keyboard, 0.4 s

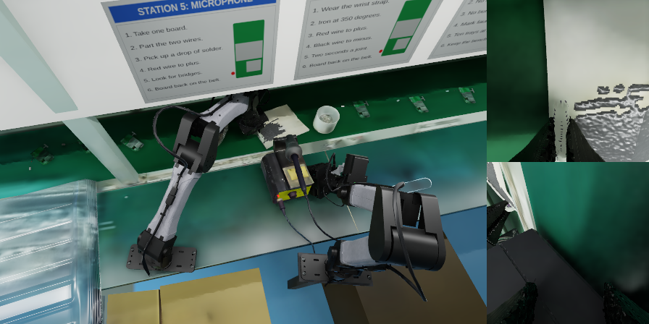R 200 795 380, -61 58 54, 14 75 -64, 45. L 52 831 582, 25 96 11, 86 -27 44, 9. Camera 824, 0 88 48, 100 0 0

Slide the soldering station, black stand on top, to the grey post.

R> a23 r1 s5 l1 x1 L> d1 x9
